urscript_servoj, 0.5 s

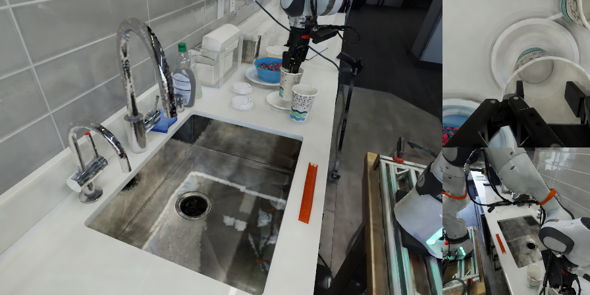R joints -39 25 -10 -111 7 136 -33, 417 -464 296, 1 -1 -100, 36 93 -1, 51. Camera 307 547 693, 27 -74 -61, -93 -38 4
servoj([-0.6758, 0.4301, -0.1728, -1.9387, 0.1215, 2.3771, -0.5688])
rq_move(107)

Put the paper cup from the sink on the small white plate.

servoj([-0.6757, 0.4529, -0.1706, -1.9409, 0.1274, 2.3977, -0.5668])
rq_move(108)
